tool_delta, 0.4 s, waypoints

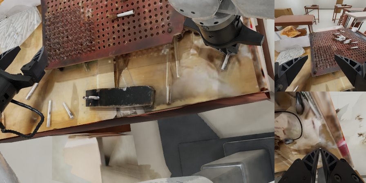R -156 693 143, -8 97 -23, 94 -1 -34, 4. L -577 564 166, 9 59 80, 99 0 -12, 90. Camera 709, -46 88 9, 89 47 0

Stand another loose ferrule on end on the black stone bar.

R496489452499504494497
